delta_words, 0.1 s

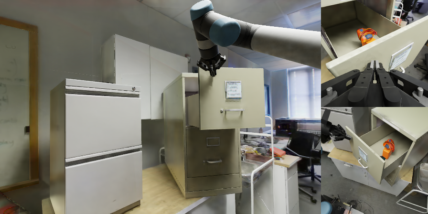R 253 -176 730, 38 58 72, 89 0 -46, 1. Camera 539, 0 -3 100, 100 2 0

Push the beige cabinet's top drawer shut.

R left 4 up 1 away 23 tipaway 0 close 1
